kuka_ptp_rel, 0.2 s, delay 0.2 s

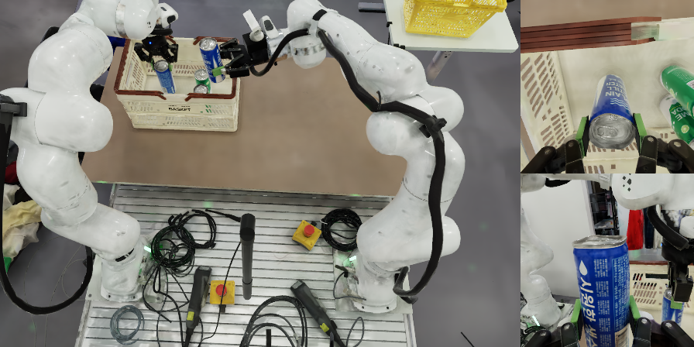R joints 7 22 24 -99 83 106 -112, 474 133 305, -35 93 -9, 94 34 -8, 53. L joints -18 6 10 -109 0 114 -8, 579 330 168, -1 0 -100, 2 -100 0, 54. Camera -268 -20 1130, 43 0 -90, 4 -100 2

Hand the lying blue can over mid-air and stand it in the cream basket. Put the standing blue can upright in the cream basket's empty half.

R: PTP_REL {A1 -0.09, A2 0.40, A3 0.22, A4 0.19, A5 0.55, A6 -0.57, A7 -1.61}
R: GRIP(13.3)
L: PTP_REL {A1 0.03, A2 0.32, A3 0.05, A4 -0.63, A5 -0.07, A6 0.93, A7 0.12}
L: GRIP(13.7)
